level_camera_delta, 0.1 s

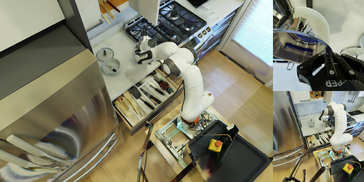R 3 1276 1099, -29 81 51, -81 7 -58, 5. Camera 1431, -1 89 46, 100 1 0

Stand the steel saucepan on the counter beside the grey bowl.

R475501484501501498495
